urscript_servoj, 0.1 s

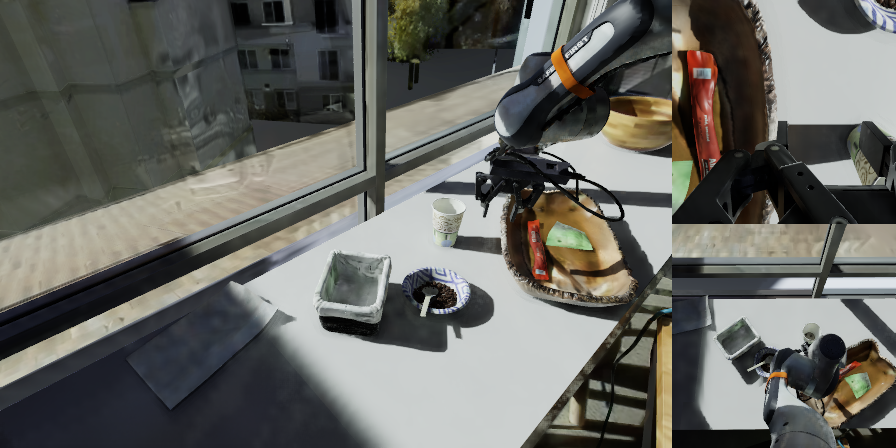R joints 26 9 -53 -137 18 146 30, 458 -238 161, 8 -1 -100, 94 32 7, 56. Camera 318 566 648, 50 -66 -55, -82 -57 -5
servoj([0.4529, 0.1583, -0.9297, -2.3910, 0.3080, 2.5494, 0.5216])
rq_move(93)

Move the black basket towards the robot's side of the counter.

servoj([0.5219, 0.1183, -0.9266, -2.4125, 0.2596, 2.5348, 0.6392])
rq_move(95)
